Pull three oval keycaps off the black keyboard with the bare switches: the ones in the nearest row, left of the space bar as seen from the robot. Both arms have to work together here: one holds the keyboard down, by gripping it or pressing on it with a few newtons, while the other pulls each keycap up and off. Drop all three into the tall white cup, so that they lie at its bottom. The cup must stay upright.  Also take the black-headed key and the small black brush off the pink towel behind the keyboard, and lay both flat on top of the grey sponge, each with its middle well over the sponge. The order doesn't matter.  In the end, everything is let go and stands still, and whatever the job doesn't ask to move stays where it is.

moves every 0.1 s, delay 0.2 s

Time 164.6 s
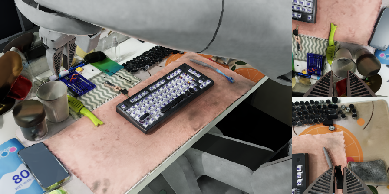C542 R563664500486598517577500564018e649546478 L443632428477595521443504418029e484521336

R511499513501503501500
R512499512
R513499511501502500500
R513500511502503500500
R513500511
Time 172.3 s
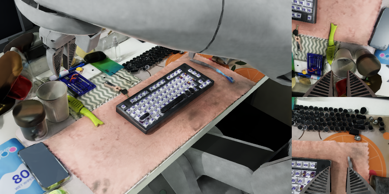C542 R544664492480596517566500575034e635544479 L443632428477595521443504418029e484521336

R486501492500497500500
R486501491500497500500
R486501490500497500500
R486501491500497501500e491506500
R486501491e491506500
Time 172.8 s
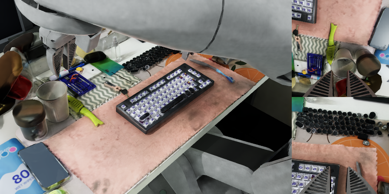C542 R538664490479596517563500578034e630545479 L443632428477595521443504418029e484521336

R491502495500498500500
R489500495501497500500
R487500493500497500500
R486500492500497500500
R486501491500497500500
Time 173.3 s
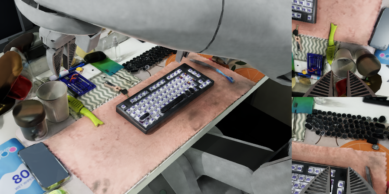C542 R532664486477596517560500580034e625546478 L443632428477595521443504418029e484521336

R486501490500497500500
R486501490500497500500
R486501490500497500500
R489501491499497500500
R489501491499497500500
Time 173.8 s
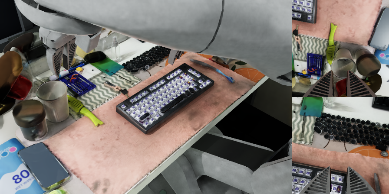C542 R525664483477596517557499582034e619547477 L443632428477595521443504418029e484521336

R487500491500497500500
R486500490500497500500
R486501489500497500500e490508498
R486501489499497501500e491509498
R489503493500497500500
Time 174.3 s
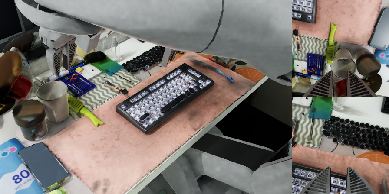C542 R518664480475596516554500584034e614548476 L443632428477595521443504418029e484521336

R487501493501497500500
R488500493501497500500
R488501493500497500500
R487500493500497500500
R486500492500497500500
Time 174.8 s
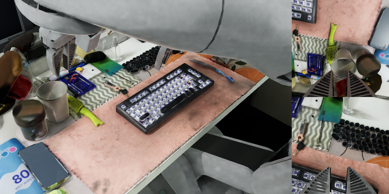C542 R513665476475596515551500586034e609550474 L443632428477595521443504418029e484521336

R486501491500496500500
R486501491500496501500
R486500492501497501500
R486500492501497500500
R488500494e490509495
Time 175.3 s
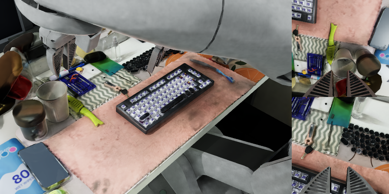C542 R506665473473595514547500588034e604552472 L443632428477595521443504418029e484521336

R488501493500497500500e491510495
R490503495501497500500
R487502492501497500500
R486501491500496500500
R486500491500496500500
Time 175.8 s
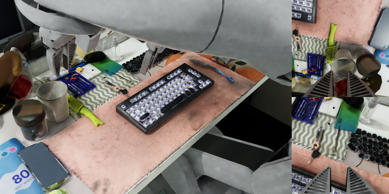C542 R500665470473595514544500590034e599555469 L443632428477595521443504418029e484521336

R486500492501497500500
R485500492501497501500
R488501493500497501500
R490503493
R489506493500497500500
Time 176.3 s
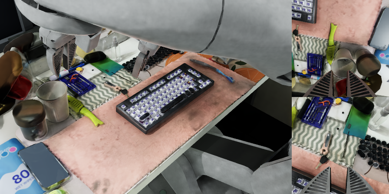C542 R493665466471595513541500591034e593557465 L443632428477595521443504418029e484521336

R488507492501497500500e489513490
R489506493e490513490
R492507495500498499500
R493506496
R492505494
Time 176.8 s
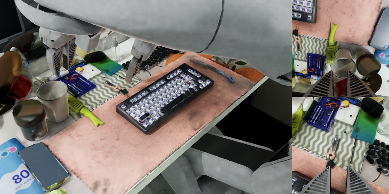C542 R488668463471595512538500592034e589561462 L443632428477595521443504418029e484521336

R493504495
R493504495501498500500
R494503496
R496504496
R497505498
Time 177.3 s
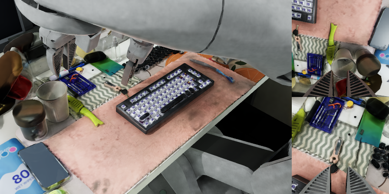C542 R485670462471595512537500593034e585564458 L443632428477595521443504418029e484521336

R498505498
R498505499
R499505499
R499506499
R499506500
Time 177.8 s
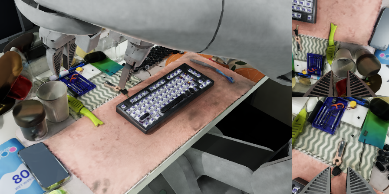C542 R483671460470595512537500593034e583565456 L443632428477595521443504418029e484521336

R499506500
R500506500
R500506499
R499505499
R499505500
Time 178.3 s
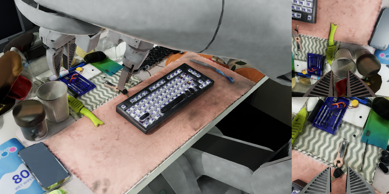C542 R482673460470595512537500593034e582567454 L443632428477595521443504418029e484521336

R500504500
R502503501
R502502501
R502501502
R501501502
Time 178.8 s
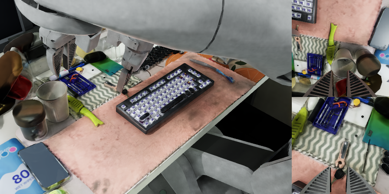C542 R481674459470595512537500593034e581568453 L443632428477595521443504418029e484521336

R501501502
hold
hold
hold
R500502500
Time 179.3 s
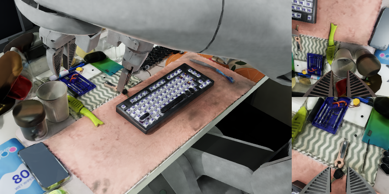C542 R481675460471595512536500593034e581568453 L443632428477595521443504418029e484521336

R500504500
R501505500
R500505500
R499504500
R499504500
R499504500
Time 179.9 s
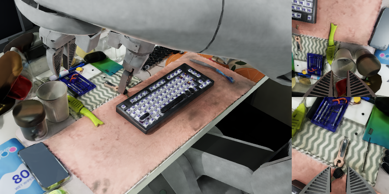C542 R482677459471595512536499593034e581569452 L443632428477595521443504418029e484521336

R498503500
R498502500
R499502500
hold
hold
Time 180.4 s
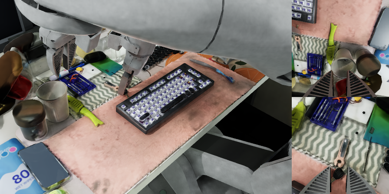C542 R482678459471595512536499593034e581570452 L443632428477595521443504418029e484521336

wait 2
R499500501500500501495
R499500501500500501495
R499500501500500500495
R499499502500500500495
R500500500500500500495
R501500500500500500495
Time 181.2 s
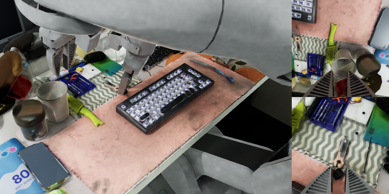C542 R481678460471595512536500593028e581570452 L443632428477595521443504418029e484521336

R500499501500500500495
R500499502500500500495
R501499502500500500495
R500500500500500500495
R500499500500500500508
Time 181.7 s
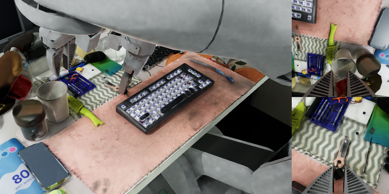C542 R481678459471595511535500593022e581570452 L443632428477595521443504418029e484521336

R500499500
hold
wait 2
R501495500
R501490501
R503486502500499500500
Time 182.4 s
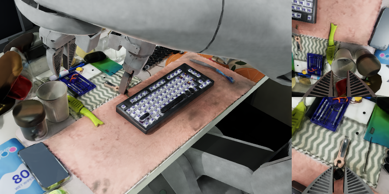C542 R482678460471595512535500594022e582570453 L443632428477595521443504418029e484521336

R504485501
R505485502499499500500
R505485502
R505485502499499501500
R503489501
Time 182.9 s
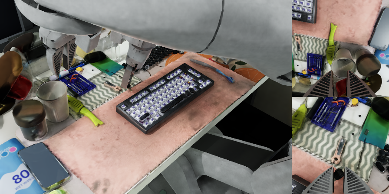C542 R484672461471595511533499594022e584565456 L443632428477595521443504418029e484521336

R504491504500499501500
R506491504
R508490507500499501500
R508490508e512498511
R508490508500499501500e512499510
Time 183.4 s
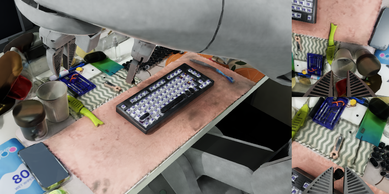C542 R488668462471595510531500595022e588561461 L443632428477595521443504418029e484521336

R513494507
R512493507500498500500
R508492507
R508495506
R510497506500499500500
